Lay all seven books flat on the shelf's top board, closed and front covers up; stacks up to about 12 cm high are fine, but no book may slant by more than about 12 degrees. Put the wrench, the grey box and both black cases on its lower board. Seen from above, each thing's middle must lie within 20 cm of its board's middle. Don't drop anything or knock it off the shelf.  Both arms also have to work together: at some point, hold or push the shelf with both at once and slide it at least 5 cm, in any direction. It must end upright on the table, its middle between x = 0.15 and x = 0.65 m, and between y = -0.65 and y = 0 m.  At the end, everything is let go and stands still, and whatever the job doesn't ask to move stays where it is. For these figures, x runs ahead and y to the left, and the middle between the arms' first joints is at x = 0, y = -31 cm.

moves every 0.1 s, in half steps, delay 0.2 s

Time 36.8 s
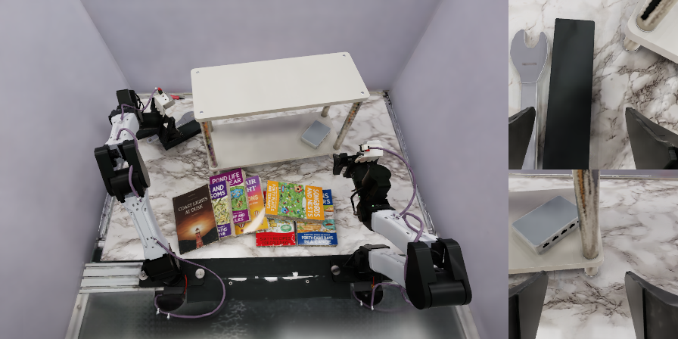C561 R578701379491512599600500509078 L426715417569552550561494421087

L500484519510508495500
L501486517509508494500
L501482513508506495500
L501478510508506495500
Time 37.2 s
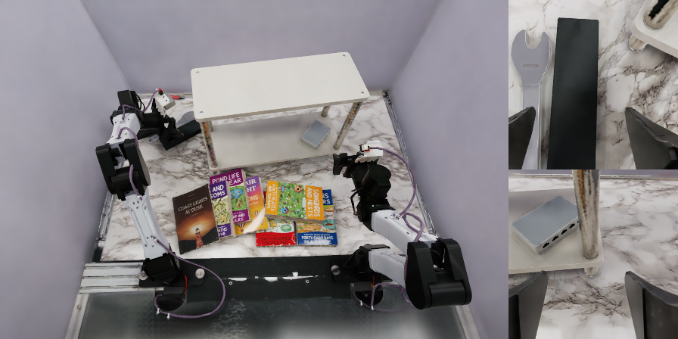C561 R578701379491512599600500509078 L426718419570551549560495420087

L503472507508506495500
L501472506508504495500
L501472506508504495500
L501472506508504495500
L502474504506504494500
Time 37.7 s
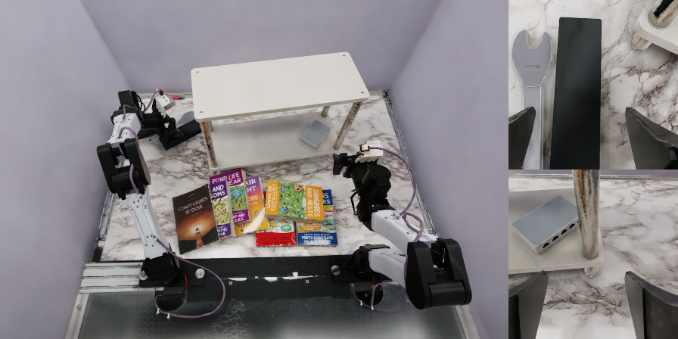C561 R578701379491512599600500509078 L426718420571551549559495420087

L501478503505504496500
L498490499
L499500494
L500506493
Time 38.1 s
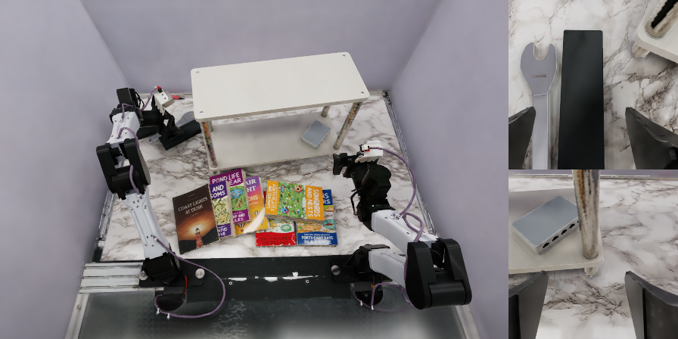C561 R578701379491512599600500509078 L426715421572548550558498418087

L502508494
L502508497
L501506498
L500506500
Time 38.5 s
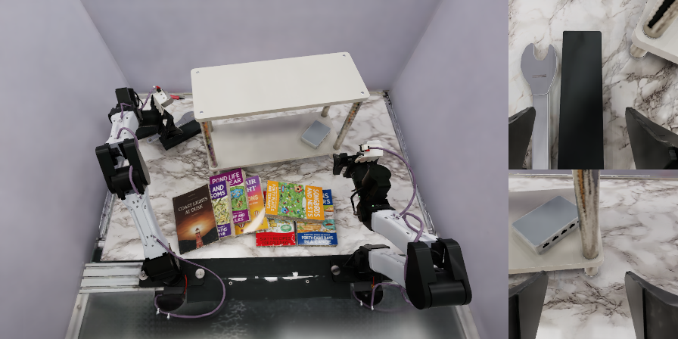C561 R578701379491512599600500509078 L426714421573547549557497418087

L500504500
hold
hold
hold
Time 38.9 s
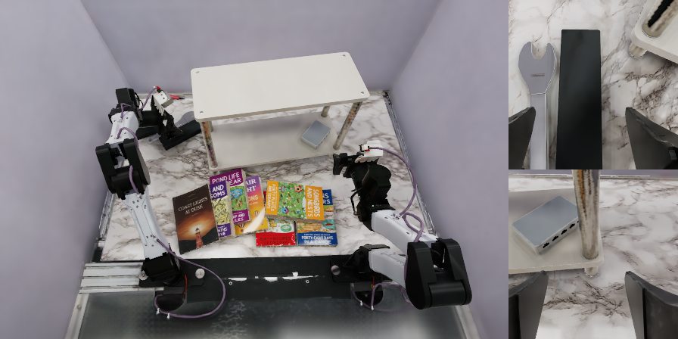C561 R578701379491512599600500509078 L426715420573548549557496418087

hold
L507520507499500502495
L515540514499500502495
L521558518499500502491
L525570523501500503494
L524572518499500502495
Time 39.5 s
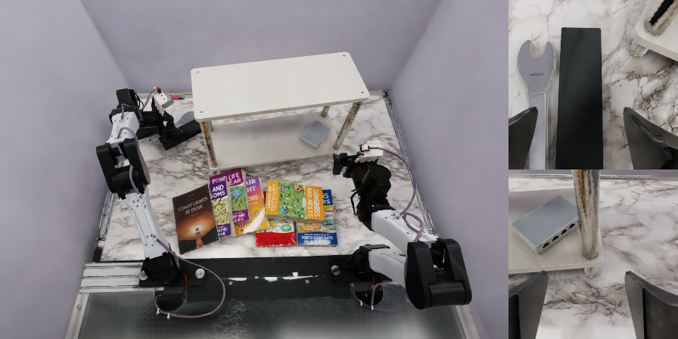C561 R578701379491512599600500509078 L426717421573548549557496418082

L522574514
L512572508
L505570503
L504568500
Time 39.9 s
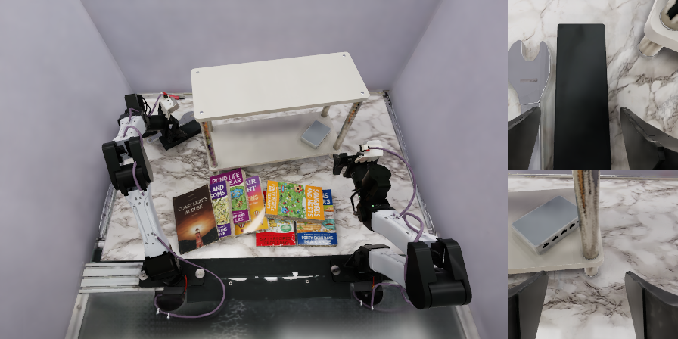C561 R578701379491512599600500509078 L429726423574547548556496417077

L503568502
L503552502
L504536500
L505532496496496502464
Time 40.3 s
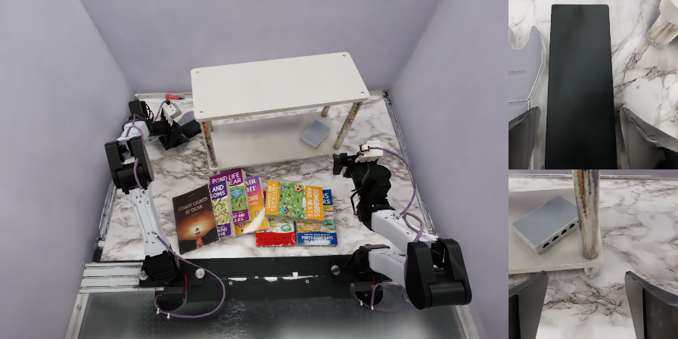C561 R578701379491512599600500509078 L429733424574546548556497417076

L504532493493496503464
L505530492493496503474
L506532490492496502484
L506530490492496502484
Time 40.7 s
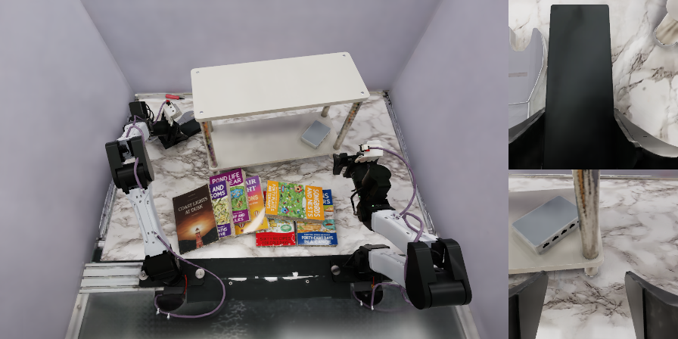C561 R578701379491512599600500509078 L429734425574545549556499417057

L505530489492498505484
L503496488491498504490
L503464488490498505490
L503432488490498505490
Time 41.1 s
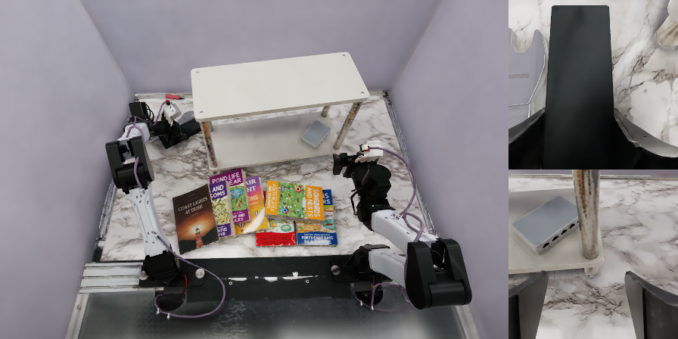C561 R578701379491512599600500509078 L429734425574544550556499417057

L502398489492498505490
L503368492497498505490
L502342497501500506490
L502348504510500506490
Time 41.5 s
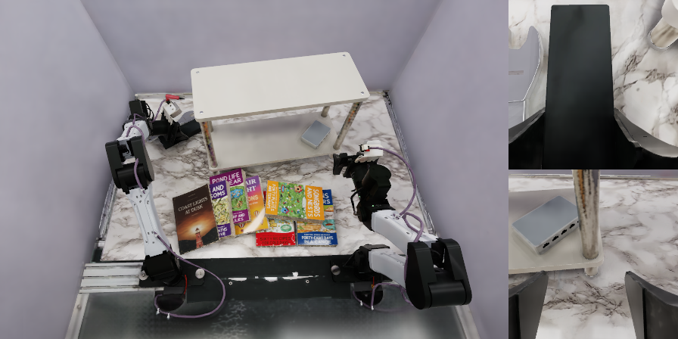C561 R578701379491512599600500509078 L429732423574548547557493418057

L504364509516502505490
L507392504517502504490
L507412504515502502490
L505418508517502504490
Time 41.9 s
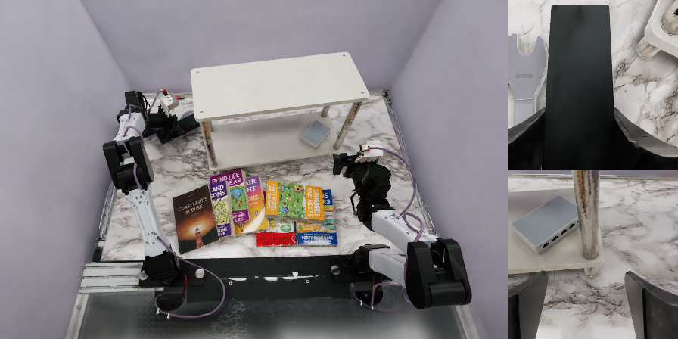C561 R578701379491512599600500509078 L429723423573550546558490419057

L505418510517502504490
L505420510517502504490
L502430511517502504490
L502452508512502503490
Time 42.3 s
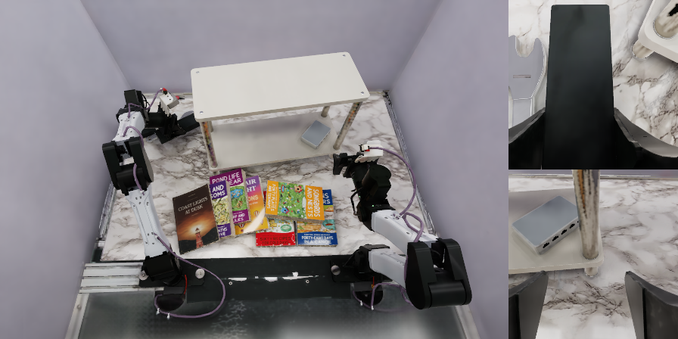C561 R578701379491512599600500509078 L429721423573550546558490419057

L501482503
L500510500
L499522497
L499522497
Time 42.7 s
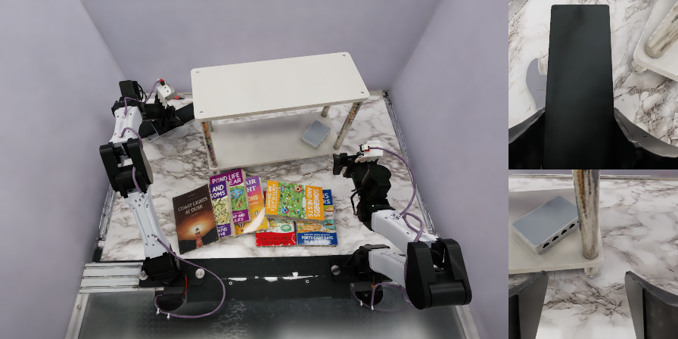C561 R578701379491512599600500509078 L429710424572548550558498418057

L501522498
L501520498
L500520500
L501520498
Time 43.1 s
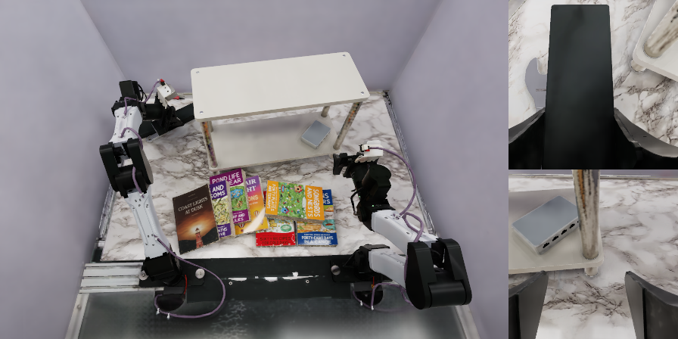C561 R578701379491512599600500509078 L429710424572548550557498418057

L501520498
L501518498
L501516498
L501512498
L501506498
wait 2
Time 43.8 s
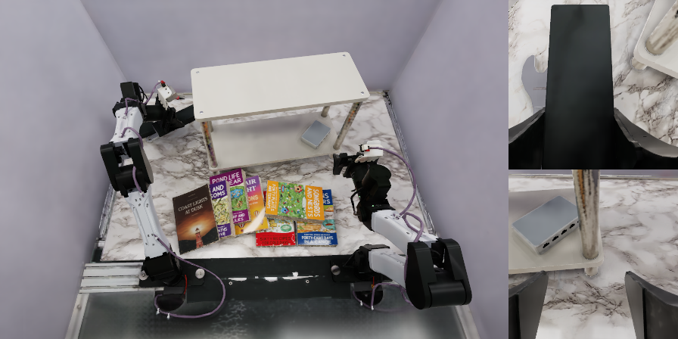C561 R578701379491512599600500509078 L429712424572549549557497418057

hold
L481462481500488504490
L462424466498476511490
L450386444498462515490
L454370461504466517490
L446344451507460519490
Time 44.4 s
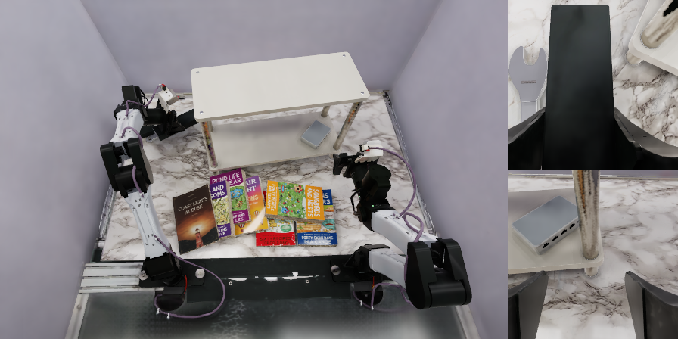C561 R578701379491512599600500509078 L429715421571551548559493420057

L448352441505456518490
L452372415495446518490
L462380393492442516490
L471378385495438516490
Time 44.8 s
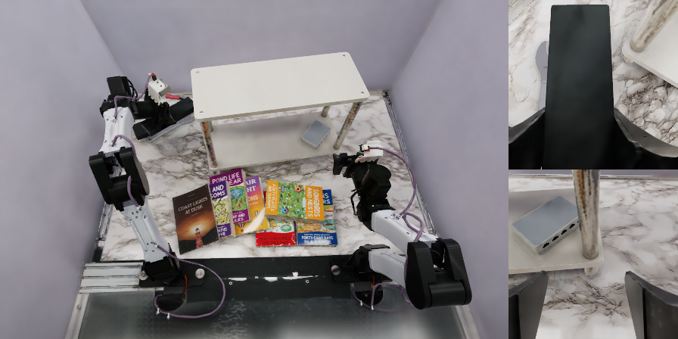C561 R578701379491512599600500509078 L425696414560554559570500429057

L480396390496442514490
L488416400496446510490
L493438410495450508490
L492464438494462506490
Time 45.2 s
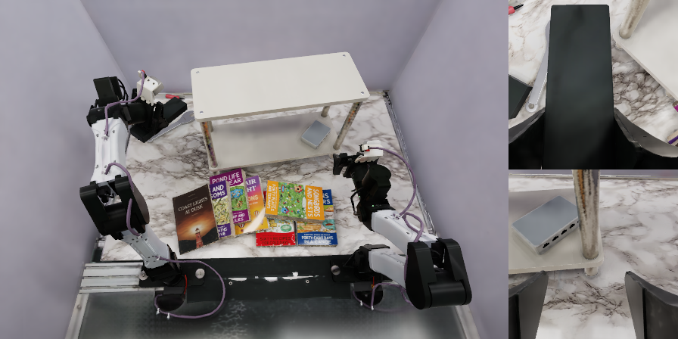C561 R578701379491512599600500509078 L423679397542559569584504446057

L499472435495464504490
L502470430498462503490
L507470414498460503490
L505460432501466506490
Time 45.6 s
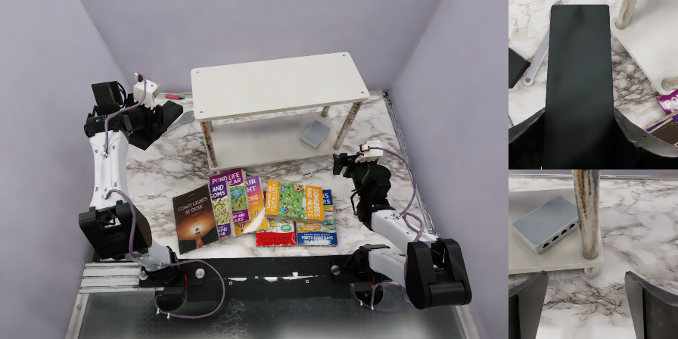C561 R578701379491512599600500509078 L425675387531562572591503458057

L504462434504466505490
L505476432502464504490
L512492418499462502490
L503486436501468503490
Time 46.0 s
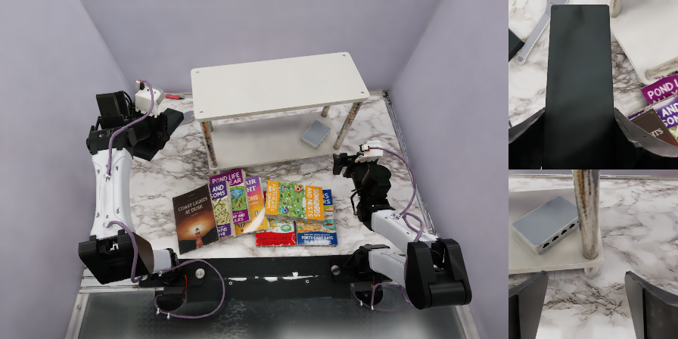C561 R578701379491512599600500509078 L429671376524563574594503467057

L502484437503468502490
L502492437504466500490
L511508424502464501490
L505500439503470502490
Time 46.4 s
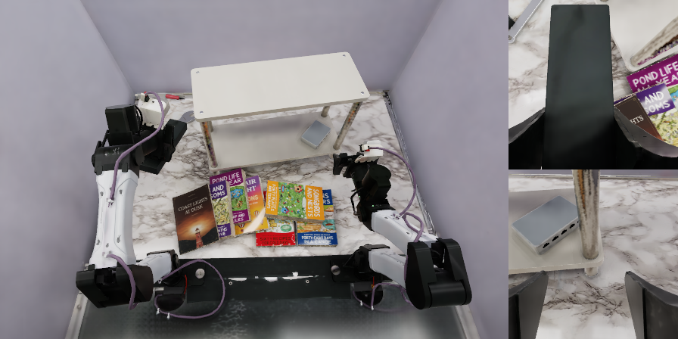C561 R578701379491512599600500509078 L434671365518564575597502475057

L503498443506470502490
L501506446504468500490
L508524436503468499490
L503512450503472499490
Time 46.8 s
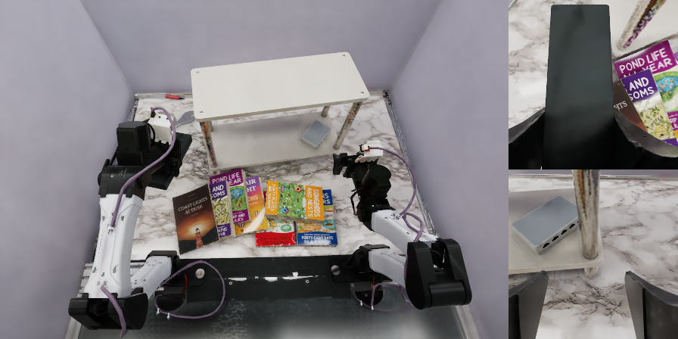C561 R578701379491512599600500509078 L440673355514565575598501480057

L500512455504474500490
L504516460506474502490
L514532452506476502490
L508522462506478502490
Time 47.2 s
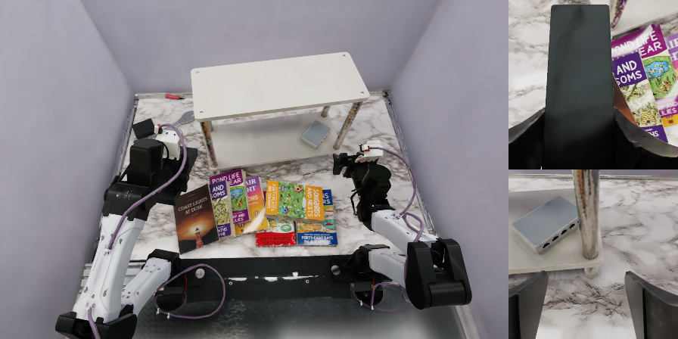C561 R578701379491512599600500509078 L445678345513566574599500483057

L511512479509478501490
L520508494512478503490
L537516495513484506490
L554510504514488504490
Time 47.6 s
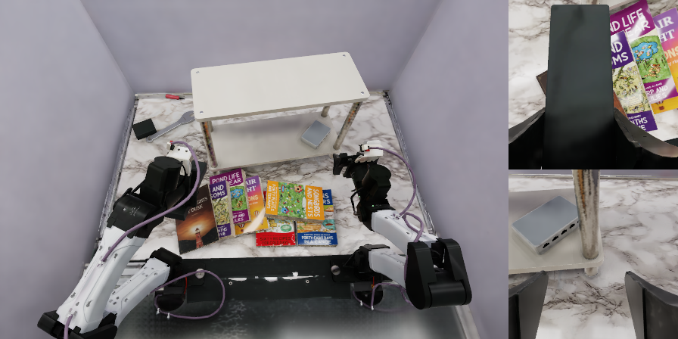C561 R578701379491512599600500509078 L453683337515567572598499480057

L553496522519482503490
L559486538522480502490
L538476541524478499490
L546468546527480496490
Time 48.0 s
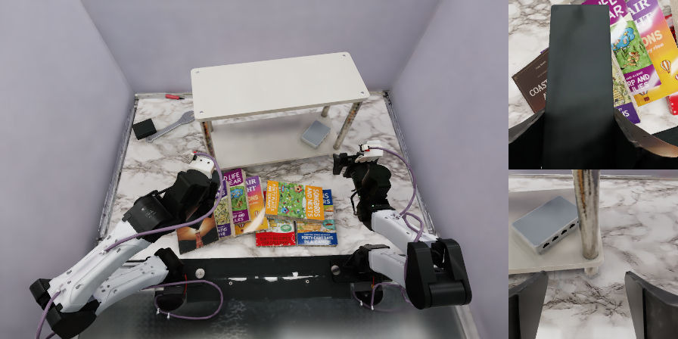C561 R578701379491512599600500509078 L464688333519569570596502472057

L552456549531480492490
L570452554533482490490
L559450549530484490490
L562440556533480485490
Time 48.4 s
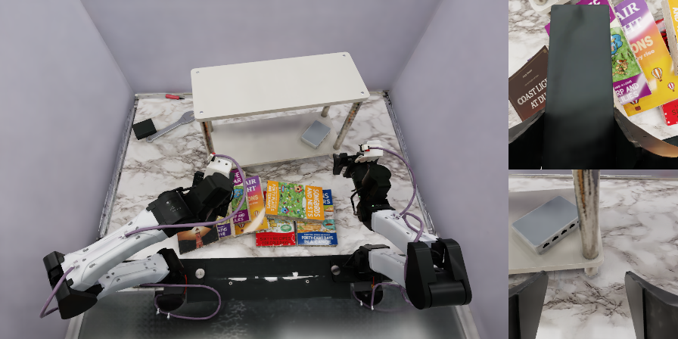C561 R578701379491512599600500509078 L473692335516569571595507471057

L564436560534478484490
L580438565534480484490
L564444555531482484490
L561446560531480484490
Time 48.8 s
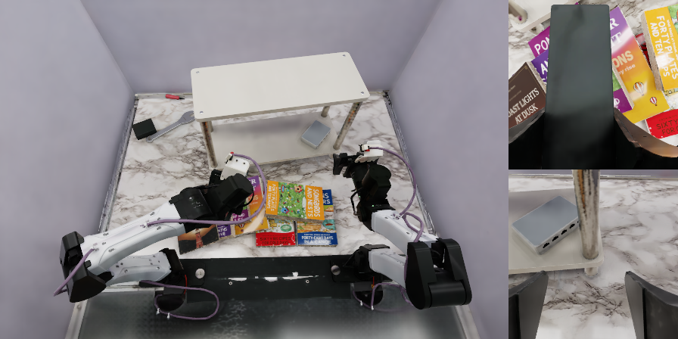C561 R578701379491512599600500509078 L484692338517566573595509470057

L562444563532478483490
L578444571532476483490
L563446561530478483490
L561450565531478482490
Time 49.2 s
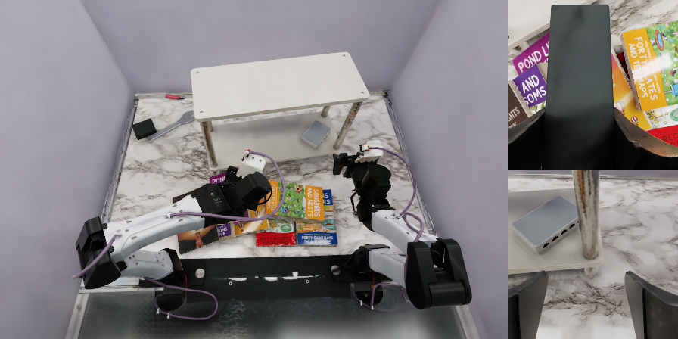C561 R578701379491512599600500509078 L494693342517563576595510470057

L558450570532476483490
L570454580533474481490
L555454570530476483490
L551458573531474482490
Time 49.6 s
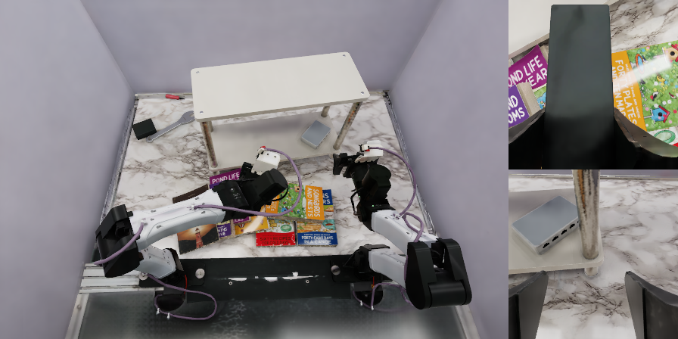C561 R578701379491512599600500509078 L504695348517560578596510472057

L548456578532472483490
L560460593533470481490
L545458578531474482490
L534464584531472482490
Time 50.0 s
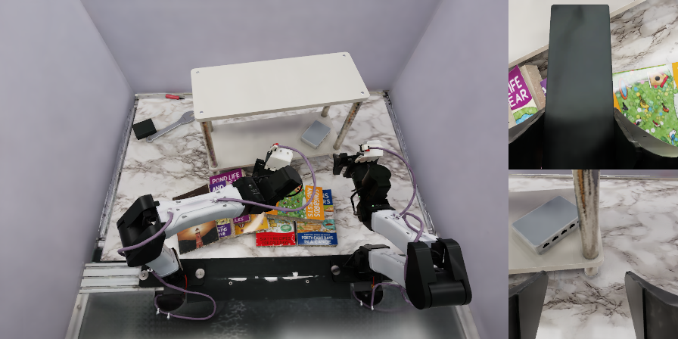C561 R578701379491512599600500509078 L513699354516557581596509475057

L526464593531468482490
L533468609533466481490
L524466593530470483490
L515468592529470485490
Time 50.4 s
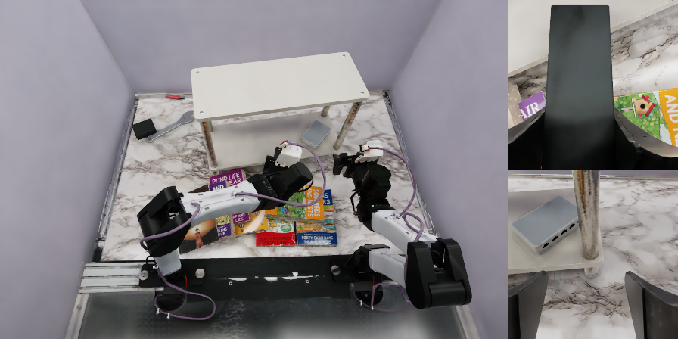C561 R578701379491512599600500509078 L521703361514553583597507479057

L510464596529470485490
L515462607530470486490
L508474614527470487490
L500480616524472492490
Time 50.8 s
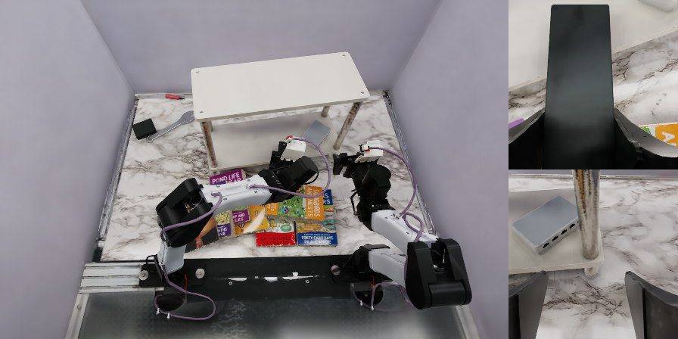C561 R578701379491512599600500509078 L526708370511550586599505484057

L497470602523476491490
L494466606520478491490
L493464607518482490490
L497458591516484489490
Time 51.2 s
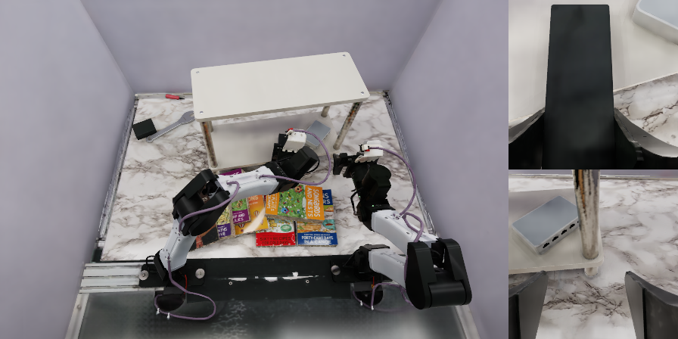C561 R578701379491512599600500509078 L527714383506549587599505491057

L496466592513486491490
L495470587512488493490
L499468580512490493490
L490476575508490495490
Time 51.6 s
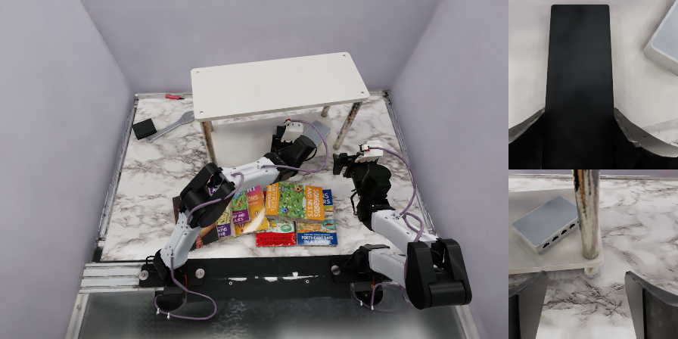C561 R578701379491512599600500509078 L527716394504548587600503493057

L487480565506488499490
L486482560506488499490
L483484549504488500490
L480488542503490502490
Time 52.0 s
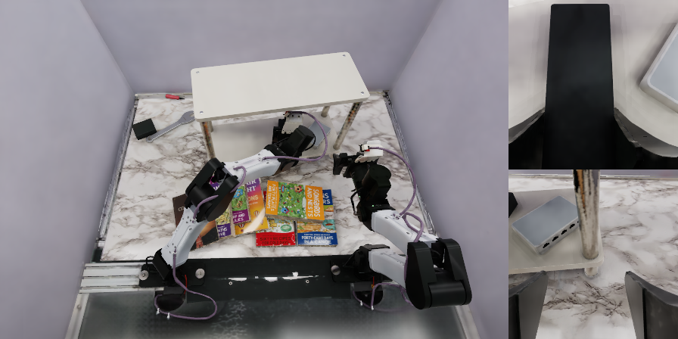C561 R578701379491512599600500509078 L529717402506548587600500493057

L478490538502490504490
L478494538502488504490
L477496535501488506490
L477500535500488504490
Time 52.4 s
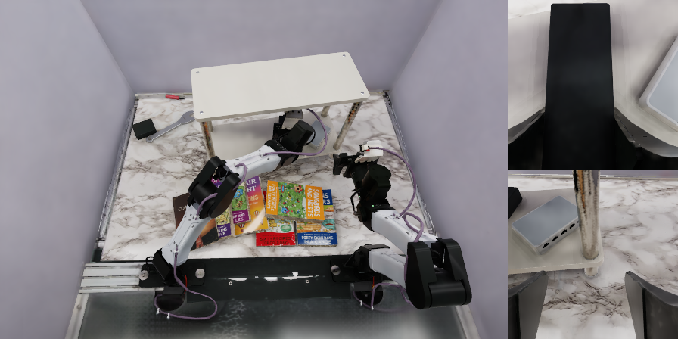C561 R578701379491512599600500509078 L530717406506549587600499493057

L475502532500488504490
L474500526500488504490
L473500521501488506490
L472500518501488506490
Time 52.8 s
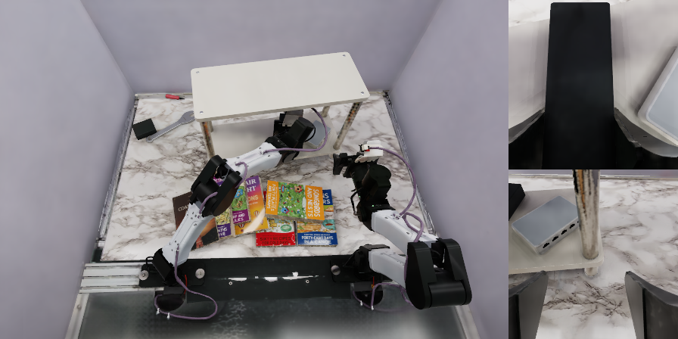C561 R578701379491512599600500509078 L530717409506550587600499493057

L472500518501488506490
L472502518501488506490
L473502516501488506490
L475500513502490504490
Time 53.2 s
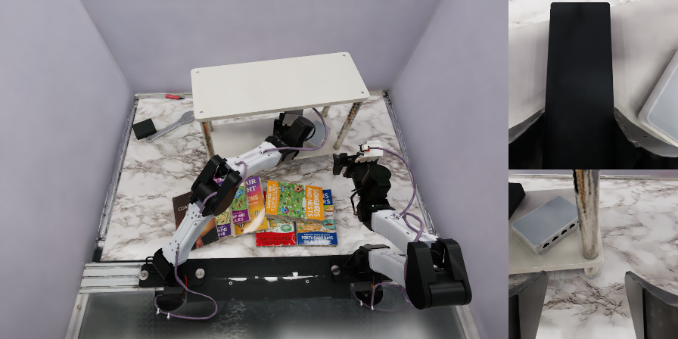C561 R578701379491512599600500509078 L530717409506550586600499493057

L481500507502492504490
L487498501502494504490
L494498498
hold
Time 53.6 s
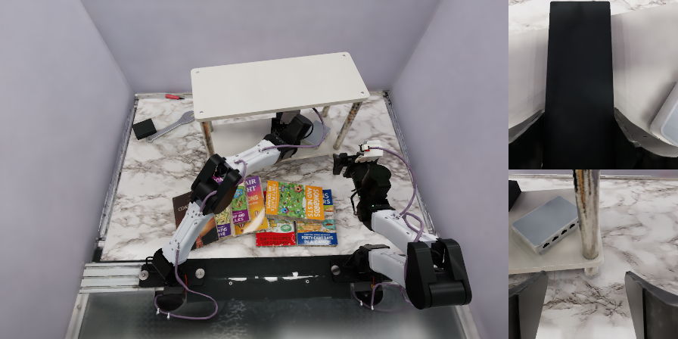C561 R578701379491512599600500509078 L528717411503550587600500496057

hold
hold
L504500498
L504500498
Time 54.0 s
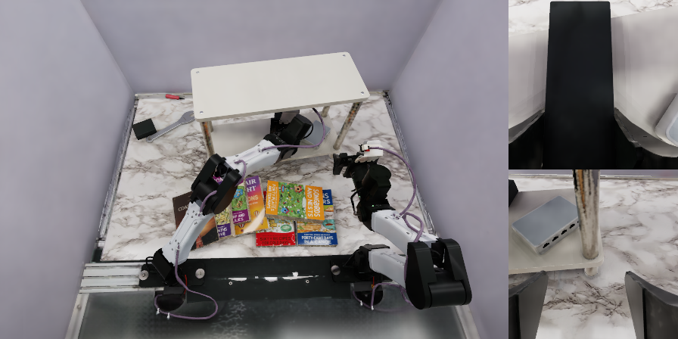C561 R578701379491512599600500509078 L526717411501549587600501498057

L504500498
L504500498
L504500498
L504500498
L504500498
L504500498
hold
L503500499500500500531
L503500499498500499531
L500500500498500499527
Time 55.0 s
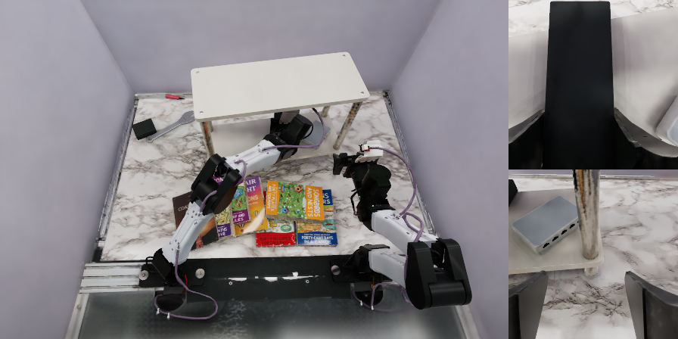C561 R578701379491512599600500509078 L526717411500549587600501499058

hold
hold
L504500498
hold
